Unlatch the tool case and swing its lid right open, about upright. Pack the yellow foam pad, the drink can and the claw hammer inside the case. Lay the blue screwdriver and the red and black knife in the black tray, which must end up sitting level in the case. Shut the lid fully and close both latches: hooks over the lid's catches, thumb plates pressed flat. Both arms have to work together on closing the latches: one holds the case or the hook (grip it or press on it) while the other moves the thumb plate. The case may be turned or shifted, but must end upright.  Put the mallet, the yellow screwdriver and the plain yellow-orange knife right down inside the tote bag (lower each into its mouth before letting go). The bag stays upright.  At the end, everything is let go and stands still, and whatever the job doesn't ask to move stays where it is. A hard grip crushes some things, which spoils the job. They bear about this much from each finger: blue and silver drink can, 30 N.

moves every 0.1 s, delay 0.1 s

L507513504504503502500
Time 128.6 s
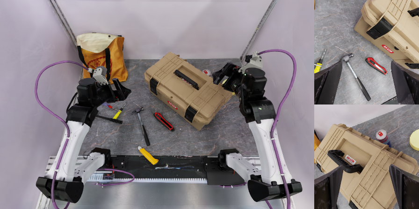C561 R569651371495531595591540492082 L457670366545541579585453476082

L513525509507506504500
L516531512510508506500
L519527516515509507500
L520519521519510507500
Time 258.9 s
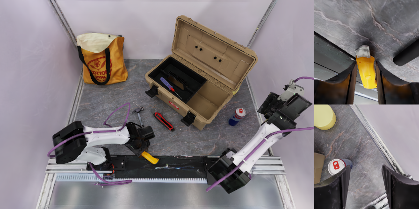C561 R625679342543559569584501446056 L475738308498600504565498576029

L493438528516506504490
L479441539521507509490
L468447547522508513490
L462453555523507516490
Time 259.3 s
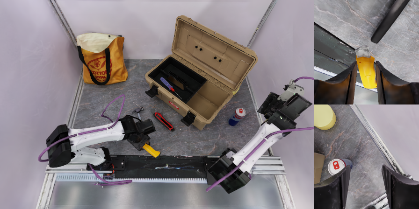C561 R625679342543559569584501446056 L476719318499598522569485571029

L462454560524508516490
L463454561525510516490
L465453563525511515490
L467452564525511515490
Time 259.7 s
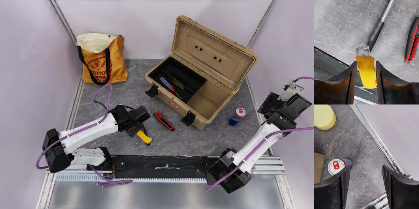C561 R625679342543559569584501446056 L468709333490592539573480565029

L469451566526510515490
L473449569526510514490
L475447571527510513490
L476445573527509512490
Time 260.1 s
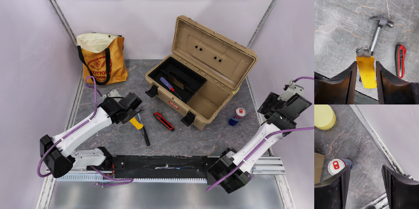C561 R625679342543559569584501446056 L458699350483581556580478556028

L485455555522508509490
L486452556523507509490
L485450559523507509490
L479443569526506509490
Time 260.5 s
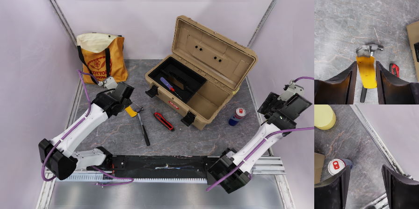C561 R625679342543559569584501446056 L452691364481570569586478546028

L485450557522504506490
L488450558522506507490
L490449561522507507490
L486447564522506507490
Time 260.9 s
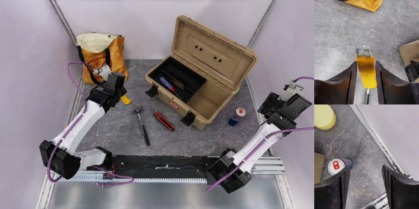C561 R625679342543559569584501446056 L446682378478557579589478541028

L486446563522506506490
L491446558522507505490
L497453543519506503490
L496453543518505503490
